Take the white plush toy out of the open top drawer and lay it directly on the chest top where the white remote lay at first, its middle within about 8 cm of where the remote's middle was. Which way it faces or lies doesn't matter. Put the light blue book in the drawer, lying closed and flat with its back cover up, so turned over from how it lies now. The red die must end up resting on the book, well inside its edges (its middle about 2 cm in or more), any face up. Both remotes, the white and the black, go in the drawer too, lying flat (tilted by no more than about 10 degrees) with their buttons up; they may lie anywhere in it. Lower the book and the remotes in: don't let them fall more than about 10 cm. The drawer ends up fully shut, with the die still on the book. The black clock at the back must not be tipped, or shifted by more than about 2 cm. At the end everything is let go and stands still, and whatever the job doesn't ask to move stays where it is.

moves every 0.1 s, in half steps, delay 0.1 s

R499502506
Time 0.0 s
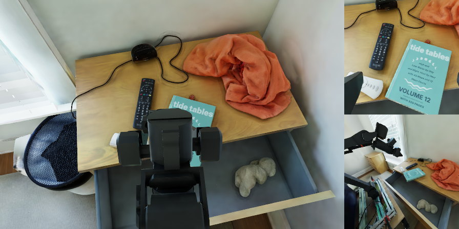C562 R496615301495566575600501506087

R495504518498500501500
R492512534494502502500
R487518552489504502500
R482530567488506503500
R476540579486506504500
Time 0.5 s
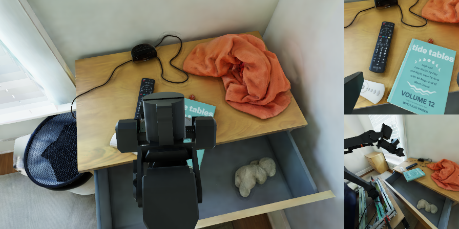C562 R494618309496570572600502504086

R471554589485506503500
R464566594482506502500
R461580593481506501500
R458592591481506501500
R455602583483506499500
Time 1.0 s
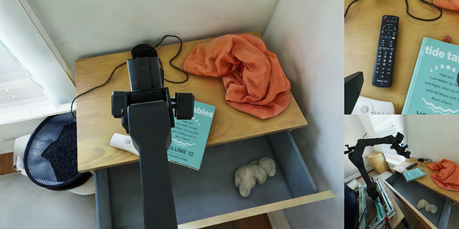C562 R486635331498580560600504498086

R455608573486508500500
R457608562486506500500
R461606553487506499500
R466596542489506498500
R472582531491506497500
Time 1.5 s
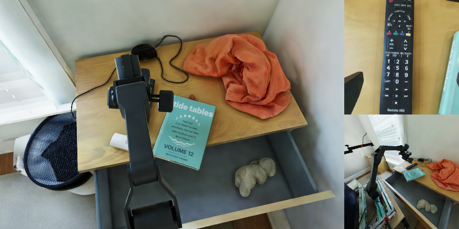C562 R475663347502587549600502493086

R477560520492502498500
R489536512
R496514505
hold
hold
